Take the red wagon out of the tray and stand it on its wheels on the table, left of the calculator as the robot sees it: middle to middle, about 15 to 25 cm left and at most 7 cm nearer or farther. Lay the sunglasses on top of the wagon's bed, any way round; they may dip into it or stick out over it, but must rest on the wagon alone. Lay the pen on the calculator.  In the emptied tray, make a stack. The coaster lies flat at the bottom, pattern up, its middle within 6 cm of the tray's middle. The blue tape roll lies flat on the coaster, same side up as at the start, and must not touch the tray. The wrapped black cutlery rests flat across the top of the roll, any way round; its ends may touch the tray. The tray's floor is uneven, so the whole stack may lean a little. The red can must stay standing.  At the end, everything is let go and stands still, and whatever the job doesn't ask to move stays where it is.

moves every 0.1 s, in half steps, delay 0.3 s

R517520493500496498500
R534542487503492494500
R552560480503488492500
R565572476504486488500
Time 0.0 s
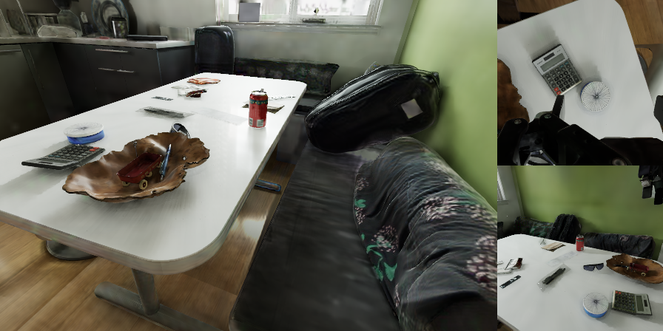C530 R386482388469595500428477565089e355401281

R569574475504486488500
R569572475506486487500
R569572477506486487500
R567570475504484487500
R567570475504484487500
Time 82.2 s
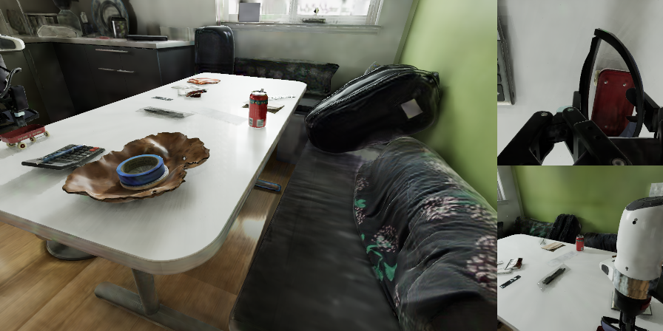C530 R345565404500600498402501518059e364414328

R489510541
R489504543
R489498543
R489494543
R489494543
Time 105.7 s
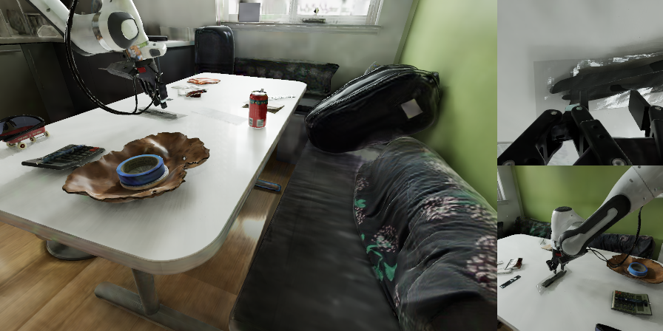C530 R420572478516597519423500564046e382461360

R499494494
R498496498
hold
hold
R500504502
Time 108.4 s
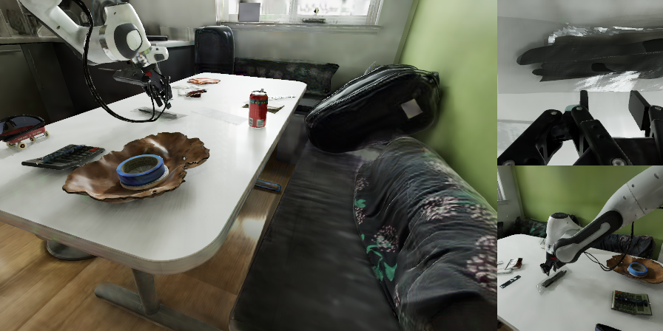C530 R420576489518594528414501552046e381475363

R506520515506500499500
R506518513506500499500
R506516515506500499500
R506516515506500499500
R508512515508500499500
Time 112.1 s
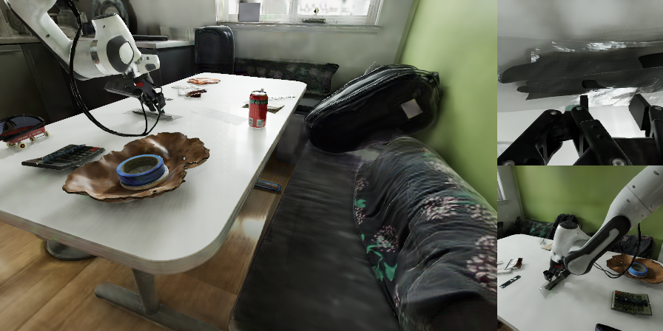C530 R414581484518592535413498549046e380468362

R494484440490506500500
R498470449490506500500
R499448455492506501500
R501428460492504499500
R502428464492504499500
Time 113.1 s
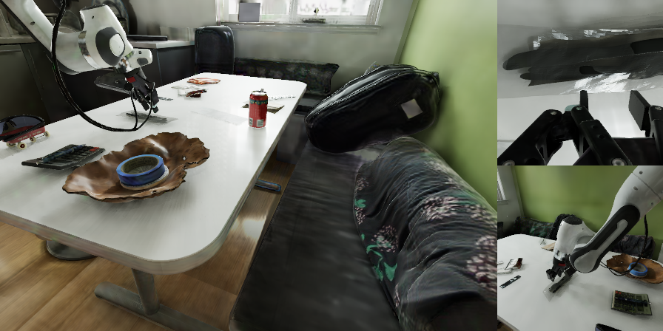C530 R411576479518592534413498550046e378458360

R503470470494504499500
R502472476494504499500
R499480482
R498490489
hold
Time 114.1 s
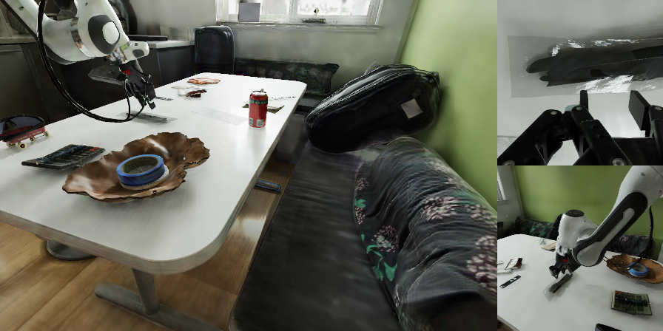C530 R411571473519594529414501552046e377451357

R502506511
R502506511
R502504511
R502502511
R503502509
R503500507
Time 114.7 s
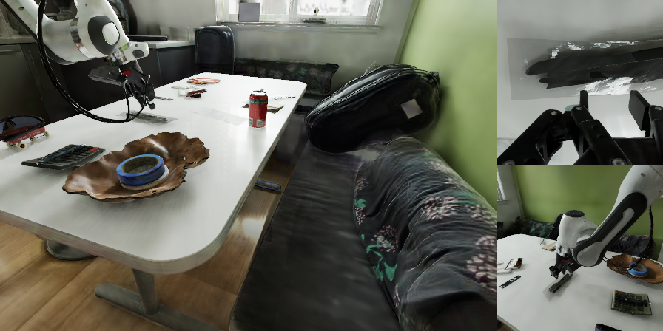C530 R411572473518594529415501552046e377451358

R501500504
hold
hold
hold
hold
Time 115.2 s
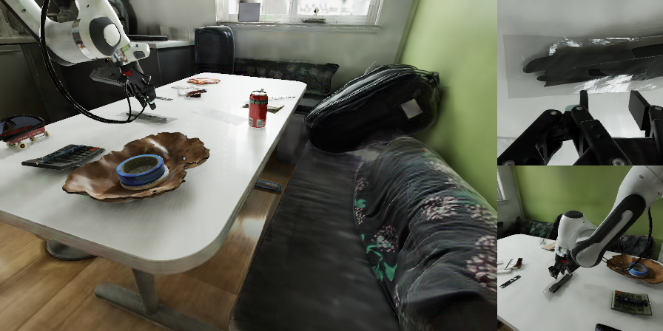C530 R411572474519594530415500552046e377452358

R499484496501506504500
R497468493501514508500
R497468491500530514500
R496468487497542518500
R495474483494550521500
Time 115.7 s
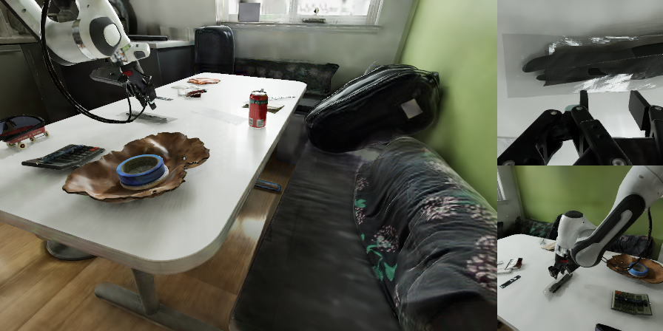C530 R411572475518594530415500552046e377452358

R493478481492554521500
R491482480492556521520
R491486480491558521520
R491488480491558521518
R493490481491558519509
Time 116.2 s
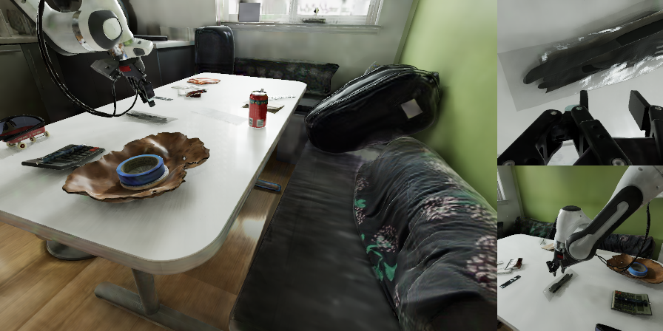C530 R411569474514595526430491571047e376451358

R495492483489558516500
R495496483489558516500
R494500487489560516500
R496504489490560514500
R498508489488560514500
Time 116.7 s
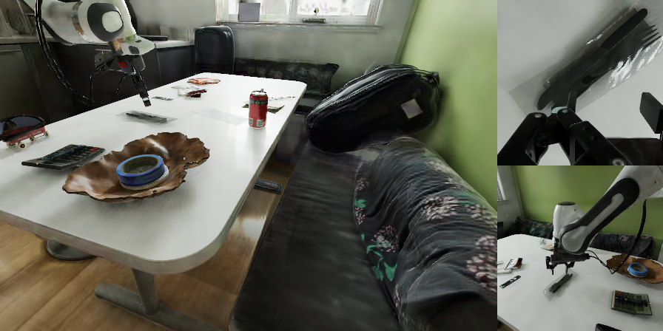C530 R410568472510598519459487590067e375451358

R498510489488560512500
R499512492488560512500
R501512494488560512500
R501510494486562510500
R501510494486562510500
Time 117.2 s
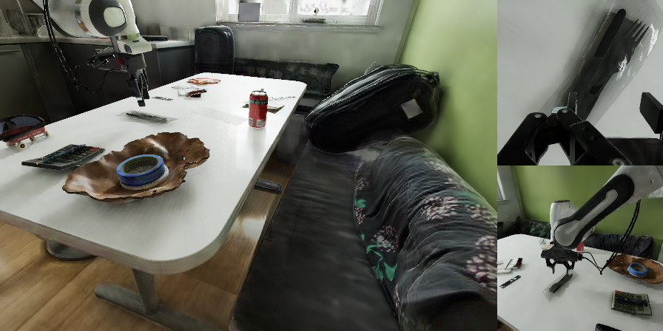C530 R408568471505599511493490599067e374454359

R501514494487550506500
R503518496489538504500
R503522494491530503500
R503522492491528503500
R505516493492522501500
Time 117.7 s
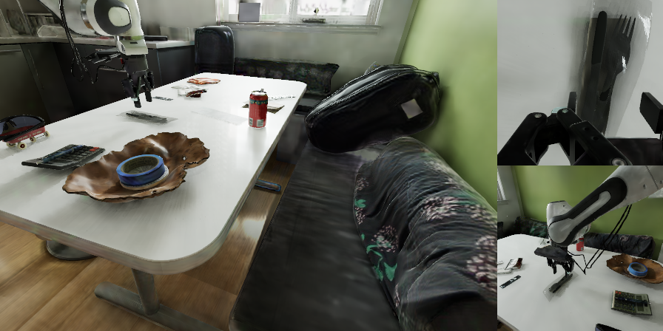C530 R408570470501600504526496597067e374459361

R505508493494516501500
R505502495494512499500
R505500493496510499500
R506498491496508499500
R506500491496508501500
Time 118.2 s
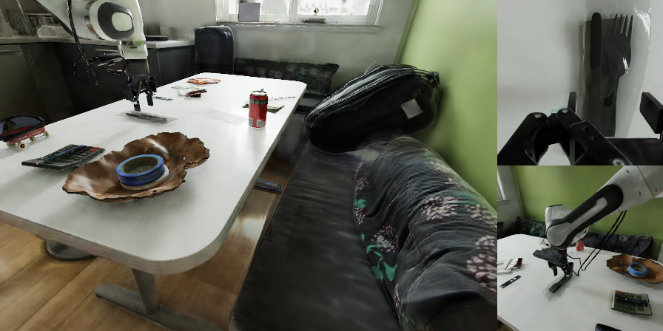C530 R408573470500600502535498594066e374463362

R504500490496506501500
R503500494
hold
hold
hold
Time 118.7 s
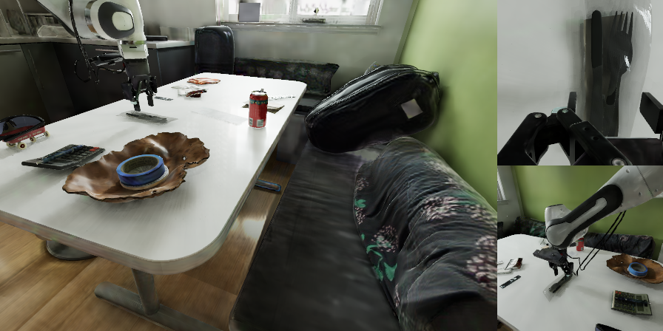C530 R408573469500600500538500593066e374463362

R504516503
R503528505
R503538507
R503538507
R501534506
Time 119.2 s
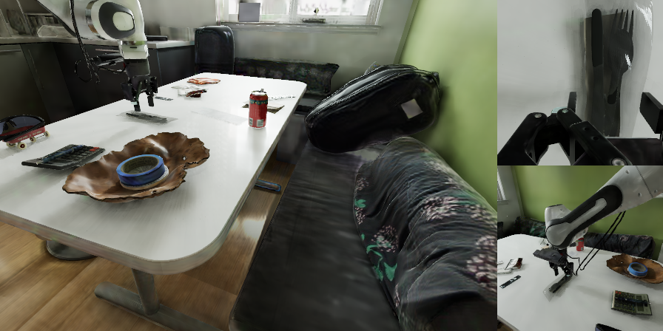C530 R408573469500600500539501592066e374464362

R499526506
R497520506
R497516508
R497514508
R497514508
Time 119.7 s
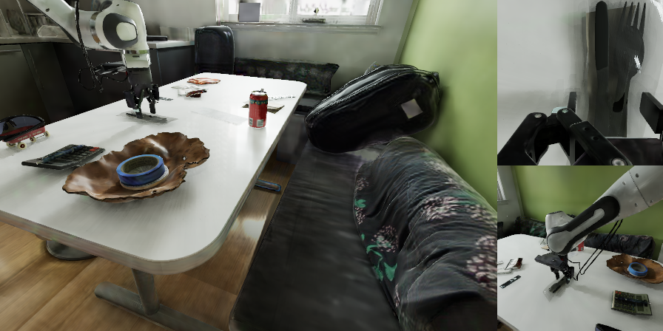C530 R409580468500600498539502592066e375469363

R497512508
R498510510
R498506510
R498504512506500499500
R498502512506500499500
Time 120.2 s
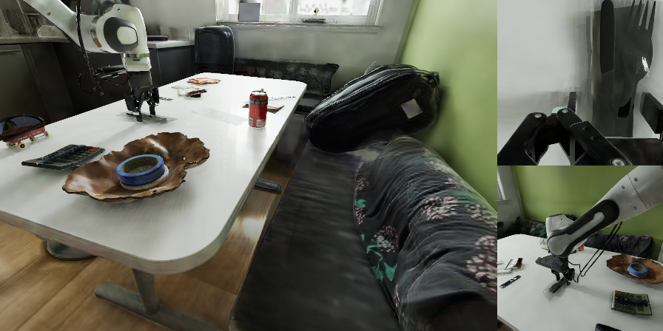C530 R409582467500600497539503592066e375470364

R498502512506500499500
R498502512506500499460
R497502508504500501460
R495502503502500500460
R494502499500500502460
R495506495500500502460
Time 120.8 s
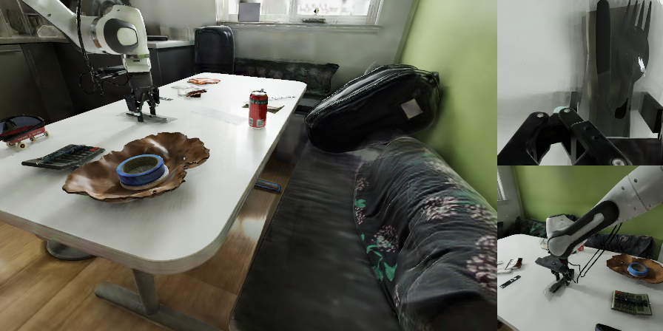C530 R409583469500600499539501592059e375471364

R495506495500500502460
R497506495500500502460
R497506495500500502460
R497506495
R497506495
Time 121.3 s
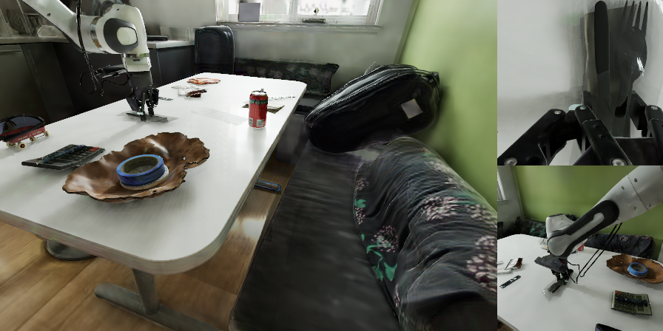C530 R409582470501600500539500592041e375470363

R497506495
R497506495
R497506495
R497506495
R497506495
R497506495
R497506495
R497506495
R497506495
R497506495
R497506495
R497506495
R497506495
R497506495
R497506495
R497494495
R497482495
R501458482
R505434470
R513420447500490502490
R518412426498480500490
R524418405498466500490
R526428389498458500490
R528438379496454497490
R527446375496450497490
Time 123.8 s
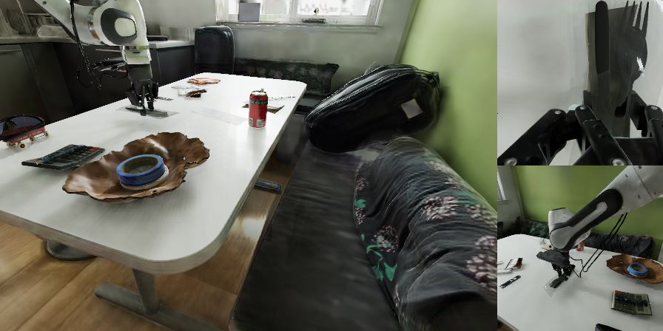C530 R411575467500600501535499594041e375462361

R523450374496448497490
R521452374498448498490
R523454374499448496490
R523456374499448496490
R522458376499448496490
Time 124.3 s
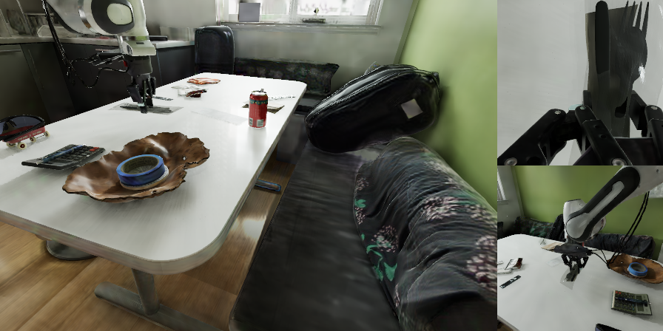C530 R417568451500600501511499599041e377445354

R522458378499448496490
R524460378499448496490
R526462381499446496490
R526464381499446496490
R525466383501446496490
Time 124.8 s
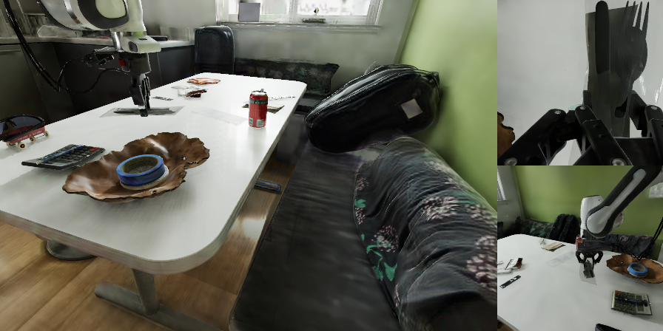C530 R423565434501600501482499598041e379432345

R525468383501448496490
R525468383499448494490
R525470385499448494490
R525470387499448494490
R522472388499446494490
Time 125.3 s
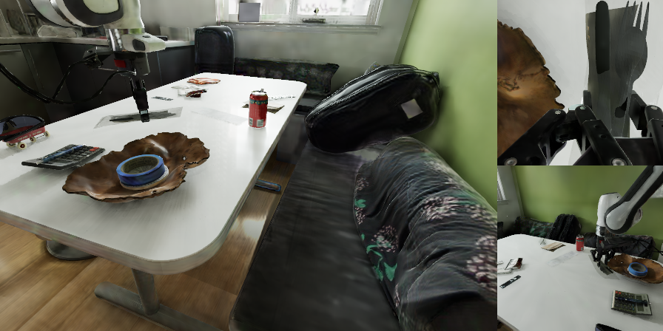C530 R429563416502600502455499589041e382424336

R525474387499446494490
R524474388499448494490
R524476388499448494490
R524478390499448494490
R524480390499446494490
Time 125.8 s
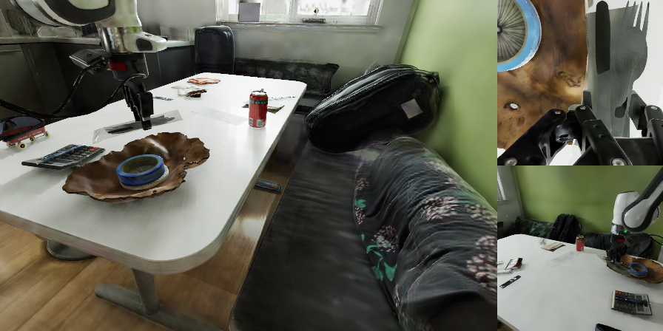C530 R435562399503600502431500572041e384418327

R524482392499446494490
R523484398499450494490
R515484421501460494490
R511488433501472496490
R507490444501478496490
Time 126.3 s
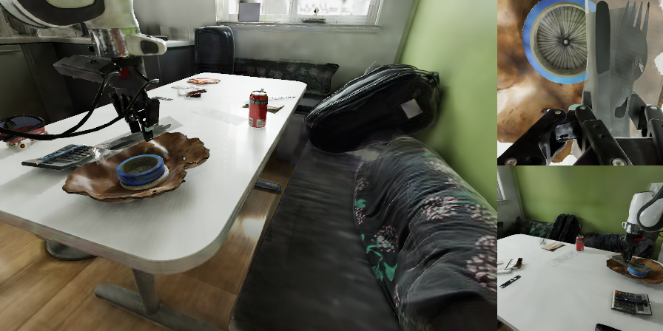C530 R441562381504600503413502550041e386414319

R506492450501484496490
R505494454501486496490
R502492462500488498490
R500494474500490498490
R499496484502492498490
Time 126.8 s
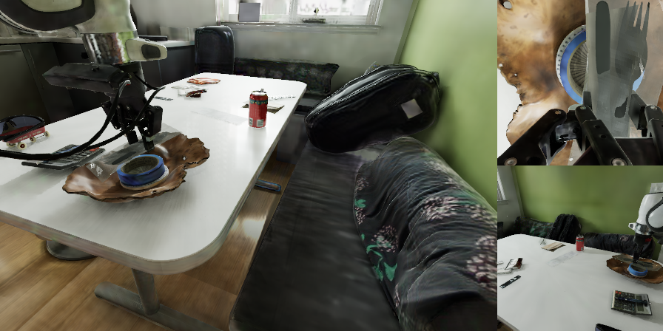C530 R444563371505600503408503538041e387412315

R498500489502494498490
R497506491
R497510491
R499510492
R501508492
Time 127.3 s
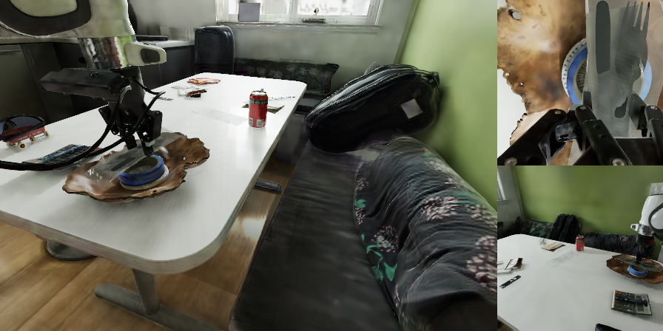C530 R444564368505600503407504536041e387412315

R501502492
R503498494
R503496494
R503496494
R501496494
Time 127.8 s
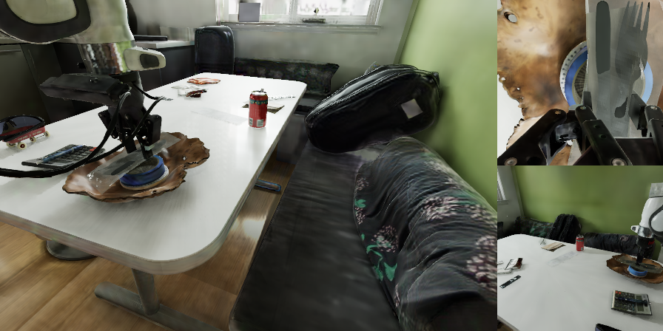C530 R444566368505600503407504536041e388413316

R499496496
R496496497
R496496499
R498494500
R498494498
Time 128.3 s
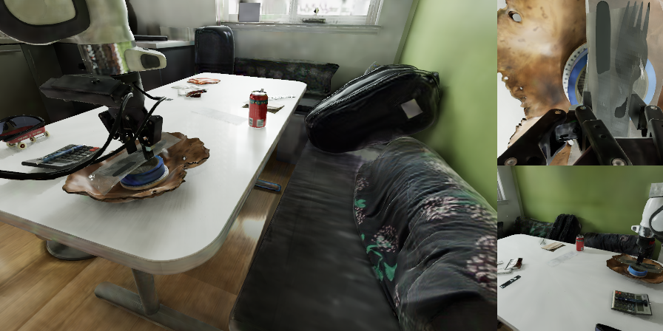C530 R445566367506600504406504534041e389413315

R500494498
R500494498
R500496498
hold
hold
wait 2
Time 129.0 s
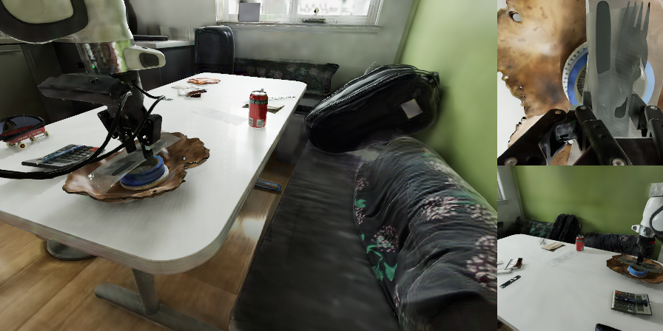C530 R444566367506600504406504534040e388413315

hold
R500510502
R502518502
R502520502
R501522504
R503522505
R503522507
R505520507
R505520507
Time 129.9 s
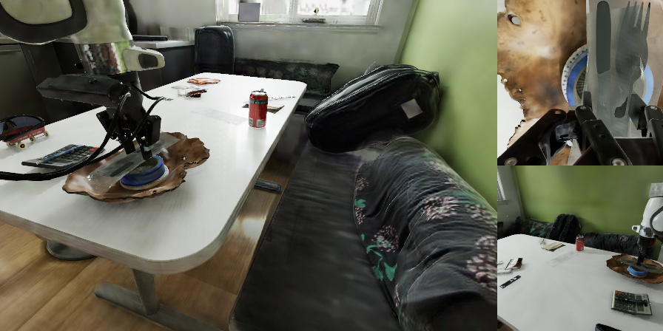C530 R444566367505600504406504534040e388413315

R505518509
R505516509
R505516509500502498526
R507516509500502498526
R505514507500502500526
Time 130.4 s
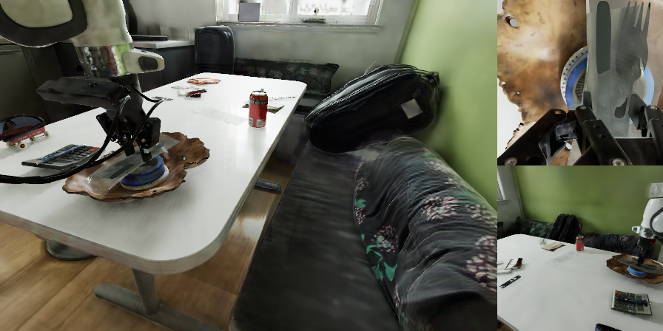C530 R444567366505600503406504534040e389413316

R505510507500502500520
R505506509500502500511
R505502509
R501500506
hold
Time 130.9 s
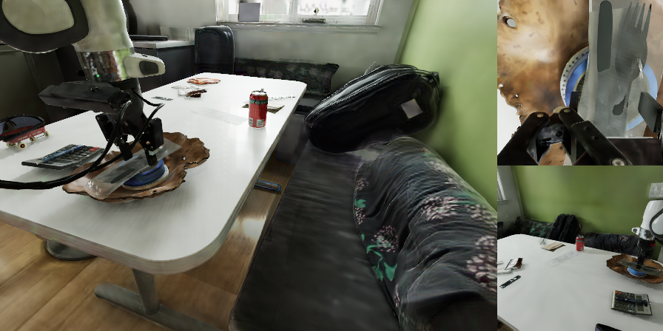C530 R444569366506600504406504534065e390414317

hold
hold
hold
hold
hold
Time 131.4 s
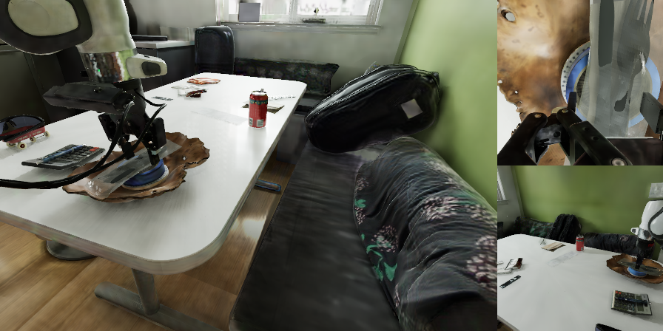C530 R445569368506600504406504535067e390415317

R497478493
R494458489
R494422489500498500522
R490392488500498500522
R488366484498498502520
R487350480498498502511
R486384473
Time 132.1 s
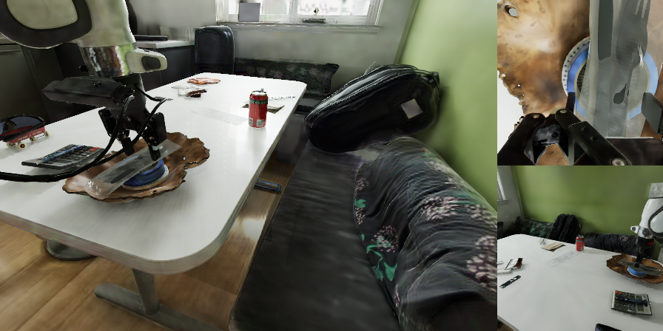C530 R445566369506600505406504535073e388413315

R486426471
R487466469
R487492469494498499500
R490500474494498499500
R494498477494498499500
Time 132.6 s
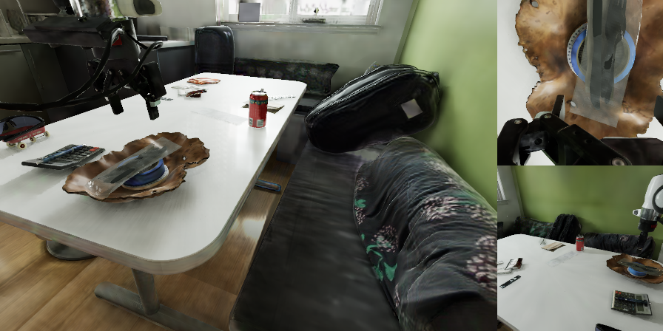C530 R445546370506600506406503535089e378406304

R497494481
R498492488
R497492493
R496494497
hold
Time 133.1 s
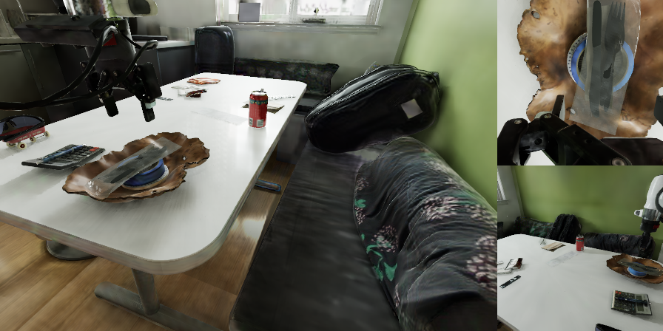C530 R444546367506600504406504534089e377405303

hold
hold
hold
hold
hold
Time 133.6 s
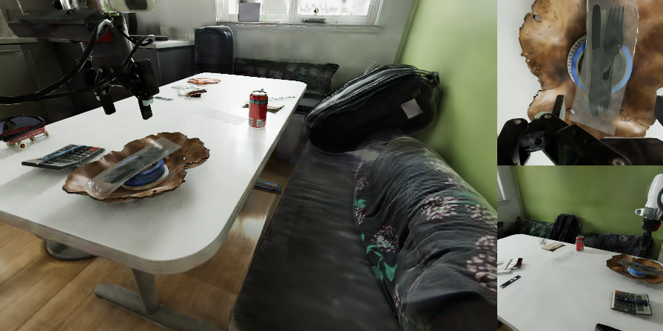C530 R443545366506600504406504534089e376405301

hold
hold
hold
hold
hold
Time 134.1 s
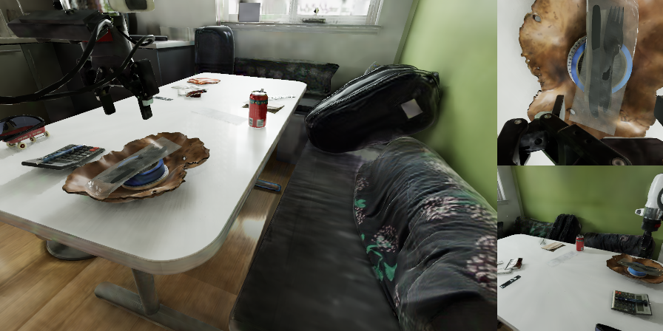C530 R443545366506600504406504534089e376405301

hold
hold
hold
hold
hold
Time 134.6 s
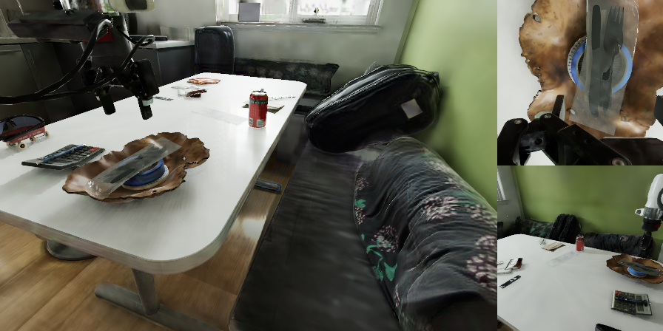C530 R443545366506600504406504534089e376405301

hold
R504500503
R504500503
R504500503
done
